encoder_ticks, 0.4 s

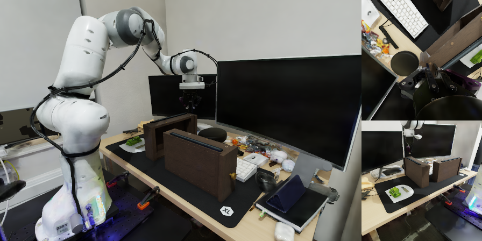R joints 12 24 -5 -96 1 120 -35, 662 88 219, 0 0 -100, -65 76 0, 20. Camera -164 -589 488, 70 65 -29, 67 -74 -3
2185,2319,1991,960,2061,3411,1651,20

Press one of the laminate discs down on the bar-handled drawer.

2184,2306,1992,963,2063,3398,1650,20
